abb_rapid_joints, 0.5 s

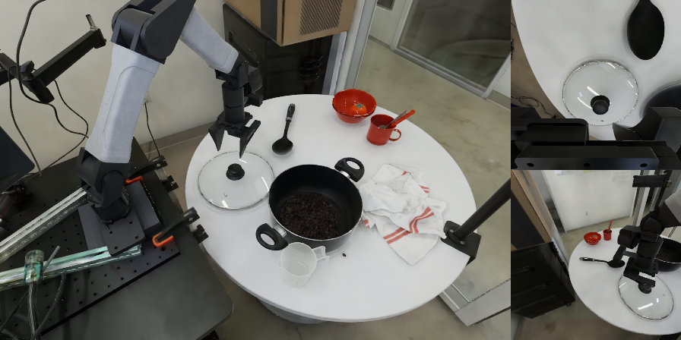R joints 19 132 82 -43 0 -13, 330 106 121, -5 -2 -100, 54 -84 -1, 73. Camera 83 -450 697, 35 57 -74, 84 -54 -3
MoveAbsJ [19.5,131.8,82.3,-43.1,0.1,-12.9], vmax, fine, tool0;
g_MoveTo 73.0;

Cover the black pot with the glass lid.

MoveAbsJ [17.4,140.8,79.9,-31.1,0.2,-14.8], vmax, fine, tool0;
g_MoveTo 74.0;
